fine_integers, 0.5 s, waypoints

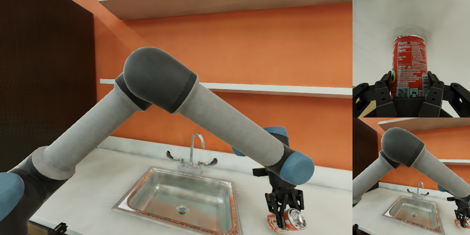R 381 -648 70, -31 -19 -93, 54 -84 -2, 54. Camera -131 -408 459, 95 28 -17, 29 -95 5
38082,-64842,6968,28774,8544,-5496,5387

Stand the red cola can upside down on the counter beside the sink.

38273,-64783,7568,26227,7760,-10703,1392
